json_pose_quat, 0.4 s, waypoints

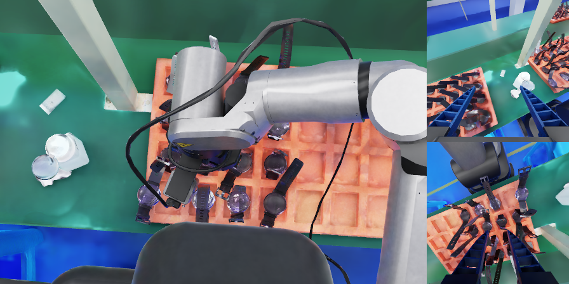R 270 12 153, -14 -2 -99, 34 94 -7, 42. L 240 422 234, 75 -28 -60, -37 -93 -2, 102. Camera 124 -11 1142, 18 1 -98, 7 -100 0
{"right": {"position": [0.270, 0.012, 0.153], "rotation": [0.067, -0.177, -0.982, 0.023], "gripper": 0.042}, "left": {"position": [0.240, 0.422, 0.234], "rotation": [0.074, 0.877, -0.171, 0.443], "gripper": 0.102}}

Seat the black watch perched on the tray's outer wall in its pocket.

{"right": {"position": [0.194, 0.104, 0.159], "rotation": [0.097, -0.053, -0.990, -0.091], "gripper": 0.044}}
